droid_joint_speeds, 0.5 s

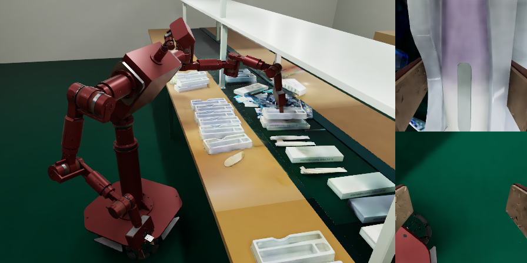R joints 118 -77 -86 -76 18 54 -9, 380 -401 -287, 22 2 -98, -1 -100 -2, 74. L joints -35 45 5 -57 -84 72 -40, 756 619 73, 18 8 -98, 44 -90 1, 50. Base. Head 52 65. Camera 1000 -1186 854, -37 80 -47, 91 42 0

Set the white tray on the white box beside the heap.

[0.00, 0.00, 0.00, 0.00, 0.00, 0.00, 0.00, 0.00, 0.03, 0.01, 0.01, 0.03, 0.00, -0.04, 0.01, 0.47, 0.000, 0.000, 0.000, 0.00, 0.00]
